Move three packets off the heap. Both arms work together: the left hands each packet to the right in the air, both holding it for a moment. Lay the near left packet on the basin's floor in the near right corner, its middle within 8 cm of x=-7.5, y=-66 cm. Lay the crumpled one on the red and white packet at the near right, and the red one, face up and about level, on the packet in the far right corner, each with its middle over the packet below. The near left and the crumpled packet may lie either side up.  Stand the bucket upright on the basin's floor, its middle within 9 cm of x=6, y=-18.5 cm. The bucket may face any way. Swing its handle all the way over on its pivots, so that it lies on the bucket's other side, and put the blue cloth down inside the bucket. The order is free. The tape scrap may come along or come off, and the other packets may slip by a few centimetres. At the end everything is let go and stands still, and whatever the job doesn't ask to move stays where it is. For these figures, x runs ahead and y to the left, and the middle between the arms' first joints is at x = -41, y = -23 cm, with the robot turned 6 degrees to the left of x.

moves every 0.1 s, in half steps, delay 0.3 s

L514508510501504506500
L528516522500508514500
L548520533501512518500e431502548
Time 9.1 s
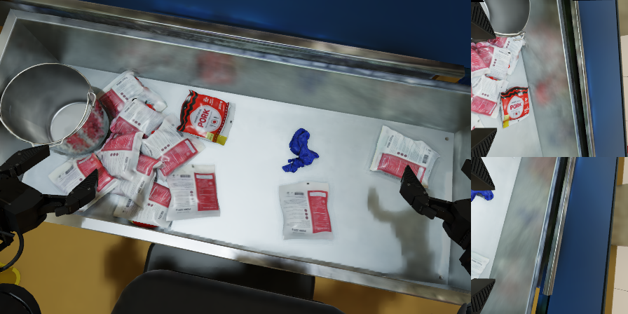C576 R595661288492558581600499510108e567648166 L425666292536559572590498456108e405620163

L557522539504514522500e420508566
L553524530501516518500
L554522532501514518500
L553526538502514522500
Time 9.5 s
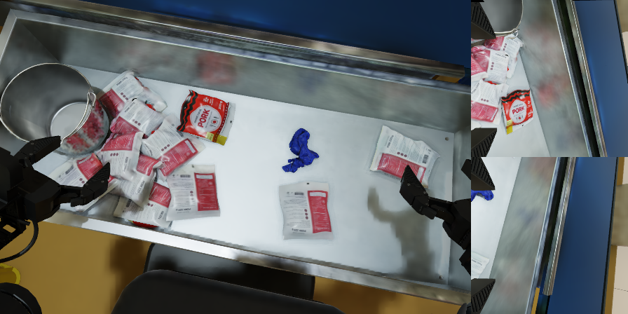C576 R595661288492558581600499510108e567648166 L432670299532563570587511451108e395623171

L554518534503514518500
L552520534503514520500
L555526538502514524500
L552520536501514520500
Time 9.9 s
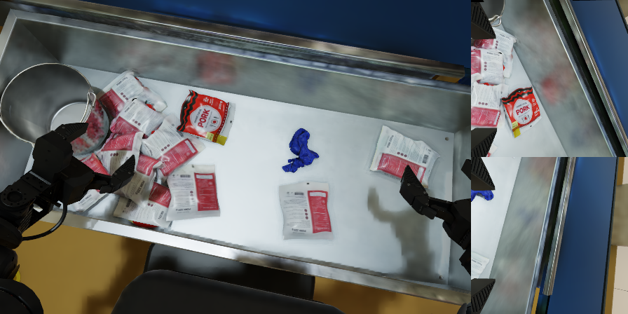C576 R595661288492558581600499510108e567648166 L441675305529567568579523444108e385628188

L551520536503514518500
L551528540502514522500
L546526533501514520500e504516609
L546526535503514520500e509510606
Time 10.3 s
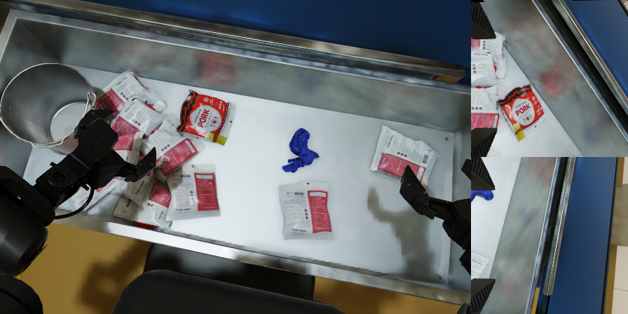C576 R595661288492558581600499510108e567648166 L449680311524570567571534438108e381633206

L546540533502516526500
L539532526501514520500
L534536525501516518500
L532550525500520522500
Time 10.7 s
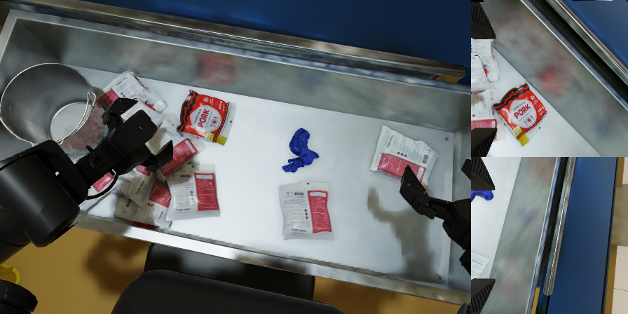C576 R595661288492558581600499510108e567648166 L458686318519573566559545433108e382636226

L523538517499516516500
L520542513498518514490
L523558517497524519490
L514546512498518514492
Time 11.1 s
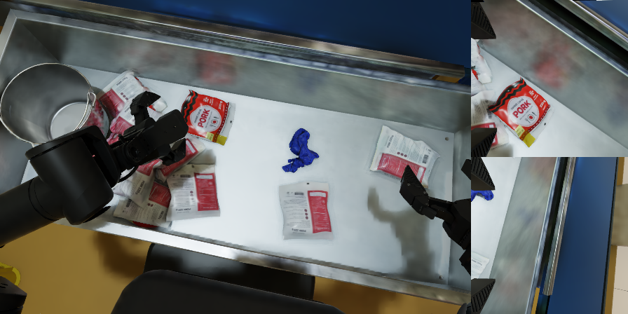C576 R595661288492558581600499510108e567648166 L465694323517575564544552427108e386636242

L510546511498518514490
L511562508497522519493
L509552507498518514495
L511554504498518514492
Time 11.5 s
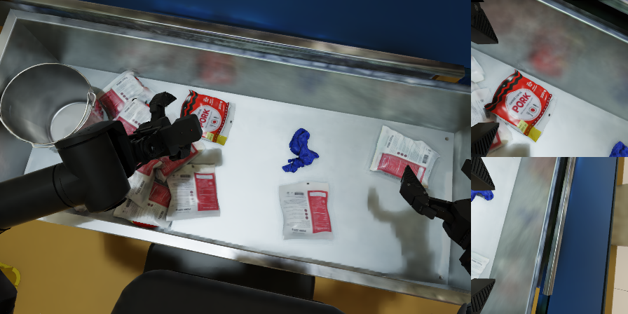C576 R595661288492558581600499510108e567648166 L469703326517578561528555421099e388634251

L511564506497522517493
L511556502496518515495
L507552507498518514491
L511554506498520514493
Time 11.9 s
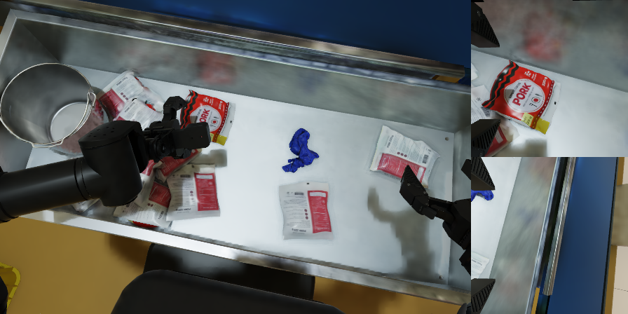C576 R595661288492558581600499510108e567648166 L471714327517580557510556418091e392633258

L507554505496518515495
L505530503497510509500
L503524506499508506493
L505526503499510508493
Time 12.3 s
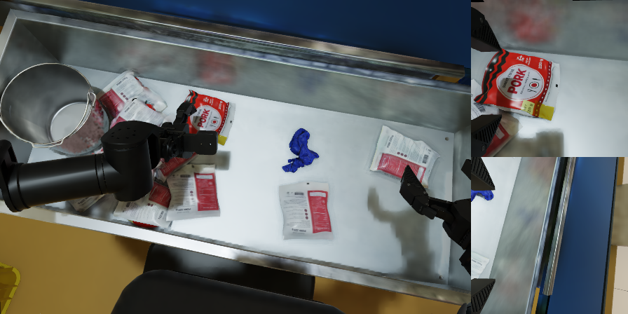C576 R595661288492558581600499510108e567648166 L473725328516583553493555417083e396633263

L504528501499510508495
L505522503499508506500
L503518504499506504500
L502512502
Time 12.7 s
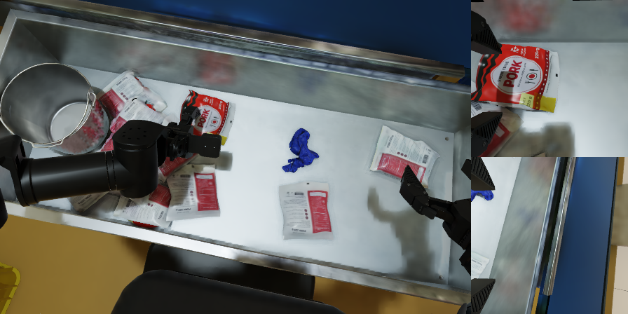C576 R595661288492558581600499510108e567648166 L474731329515585551485553417077e400633265

L502512502500504502500
L504512501501504504500
L502512500499504504500
L502510502499504504500
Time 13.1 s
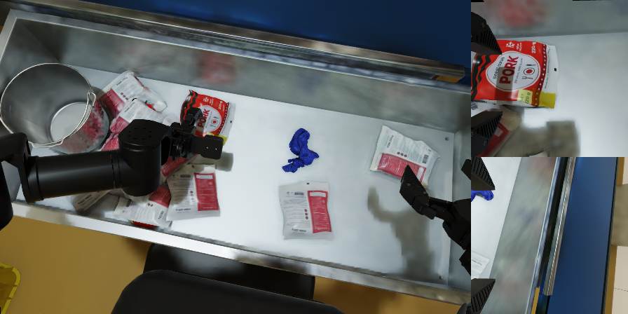C576 R595661288492558581600499510108e567648166 L475734329515585550480552417076e402634266

L500506502
L504502499
hold
hold
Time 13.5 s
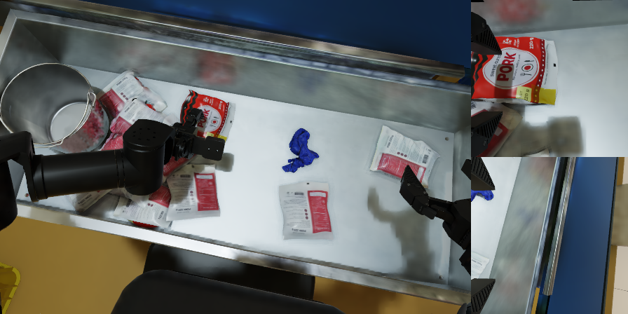C576 R595661288492558581600499510108e567648166 L475736329514586550477551417076e403634267

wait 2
L502504502
L505508503
L505510503
L505508503
L504508501
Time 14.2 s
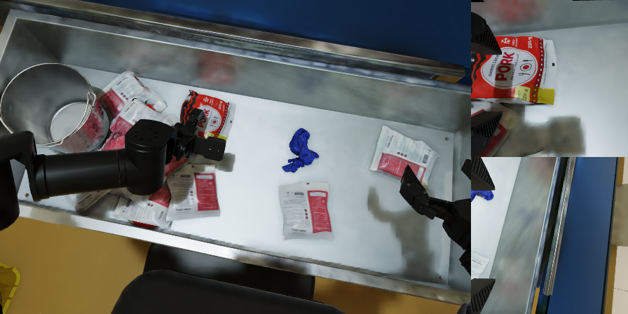C576 R595661288492558581600499510108e567648166 L476737329514586549476551418076e404635268

L506508501
L504510501498502500500
L504510501
L503508504
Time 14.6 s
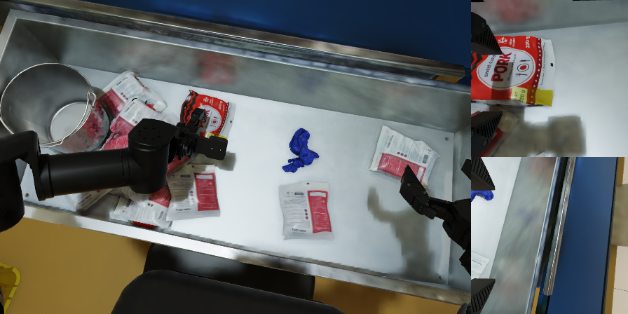C576 R595661288492558581600499510108e567648166 L477738330514586550476551418076e406635268

L507508503
L507508503
L505508503
L503508504
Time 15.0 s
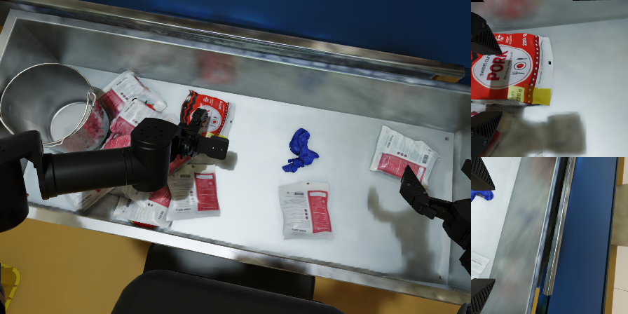C576 R595661288492558581600499510108e567648166 L478740331514586549475551417076e407636268

L501510504
L503510504
L501510504
L503510504
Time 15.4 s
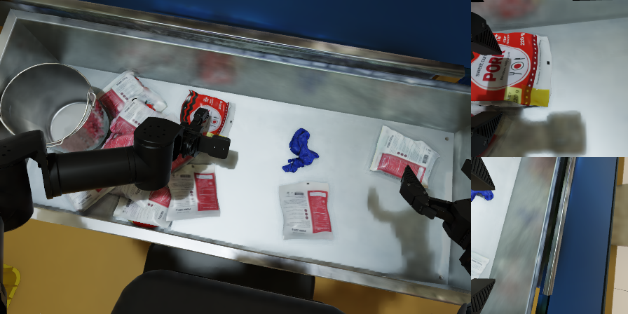C576 R595661288492558581600499510108e567648166 L478741332514586549475551418076e409637268

L500508502
L503504504
L503502508
L504500512502500498500
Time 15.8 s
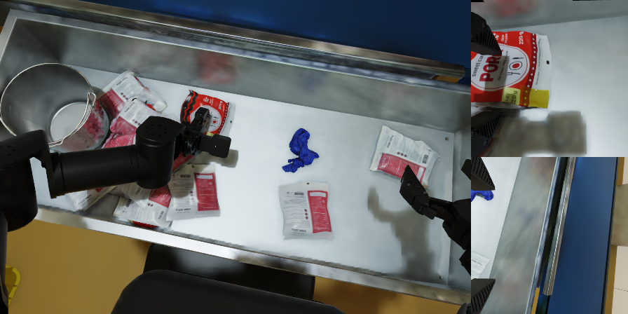C576 R595661288492558581600499510108e567648166 L479743333514586549475551418076e410637269

L502500510
L501500508502498498500
L504500510504498499500
L504500512
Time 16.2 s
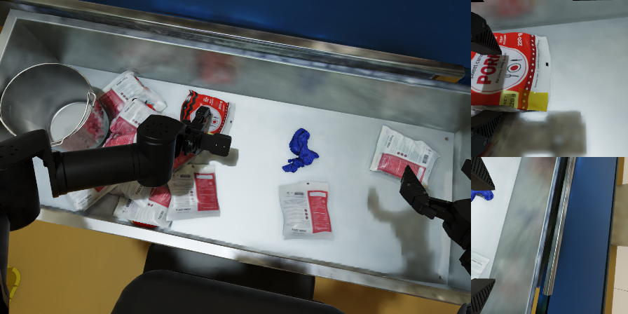C576 R595661288492558581600499510108e567648166 L479743334515586549475551418076e411637269

L503500508
L502500510504500497500
L504496513506500497500
L502498512506500499500
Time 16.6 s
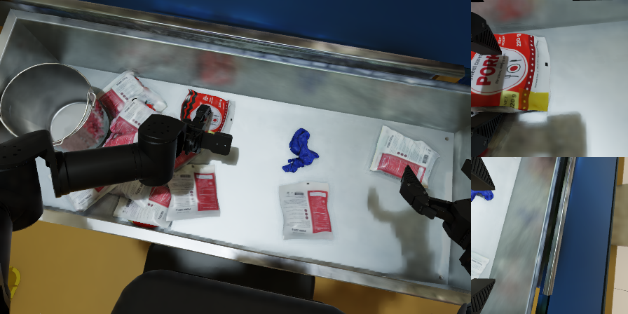C576 R595661288492558581600499510108e567648166 L479744335514585551476553418076e412638269

L504498512506500499500
L503498508
L501498508504500497500
L504496512506500497500
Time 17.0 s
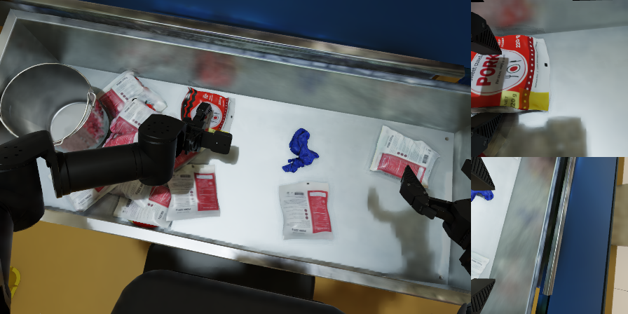C576 R595661288492558581600499510108e567648166 L480743338515583553476556420076e412638268

L502498512508500497500
L502498510506500499500
L501500508504500499500
L504498510506500499500
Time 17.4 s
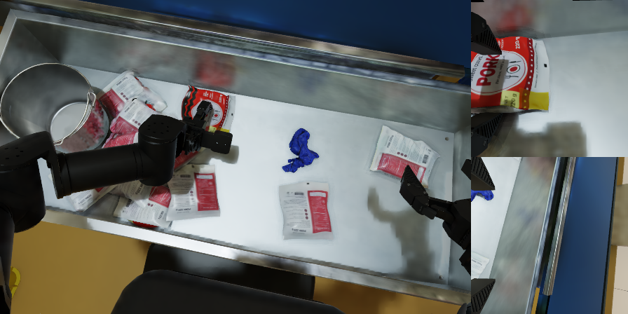C576 R595661288492558581600499510108e567648166 L481743340517581557477559423076e413639268

L502496512508498497500
L504496510
L504498510
L506498513
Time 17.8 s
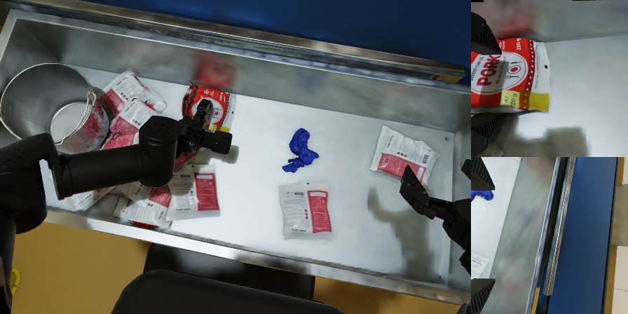C576 R595661288492558581600499510108e567648166 L481743341517579559477562425076e413639268

L507496515
L505492515
L500500500500500500500
L500500500
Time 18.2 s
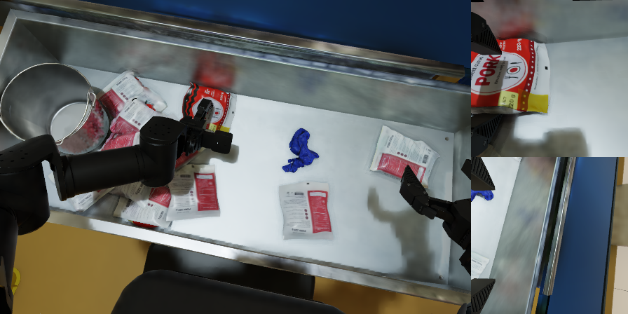C576 R595661288492558581600499510108e567648166 L481743342517578560478562425076e414640267

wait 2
L501494504504500499500
L503490508508500497500
L503484508510500496500
L501478508510500496500
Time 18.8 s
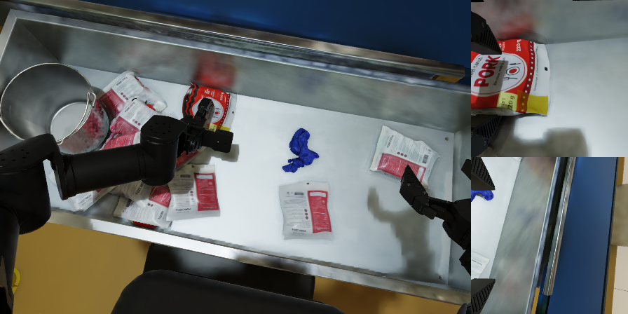C576 R595661288492558581600499510108e567648166 L481743342517578560478562425076e414640267

L499480508508500497500
L499480506510500496500
L497478507516500497500
L497480507514500498500
